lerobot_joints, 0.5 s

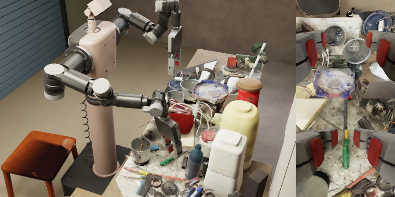R joints -10 84 29 -19 69 79 -47, 550 -221 37, 17 18 -97, 82 -57 4, 42. L joints -165 -108 123 -76 -44 144 119, 390 278 254, -1 6 -100, 6 100 6, 100. Camera 883 -1532 1310, -29 77 -56, 94 35 0
{"right_j1.pos": -9.6, "right_j2.pos": 84.2, "right_j3.pos": 29.2, "right_j4.pos": -19.5, "right_j5.pos": 68.8, "right_j6.pos": 78.6, "right_j7.pos": -46.7, "right_grip.pos": 40, "left_j1.pos": -165.4, "left_j2.pos": -107.9, "left_j3.pos": 122.7, "left_j4.pos": -75.8, "left_j5.pos": -44.0, "left_j6.pos": 143.7, "left_j7.pos": 118.8, "left_grip.pos": 95}

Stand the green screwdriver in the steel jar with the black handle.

{"right_j1.pos": -10.5, "right_j2.pos": 84.2, "right_j3.pos": 29.1, "right_j4.pos": -19.1, "right_j5.pos": 68.8, "right_j6.pos": 77.5, "right_j7.pos": -47.3, "right_grip.pos": 39, "left_j1.pos": -165.4, "left_j2.pos": -107.9, "left_j3.pos": 122.7, "left_j4.pos": -75.8, "left_j5.pos": -44.0, "left_j6.pos": 143.7, "left_j7.pos": 118.8, "left_grip.pos": 95}
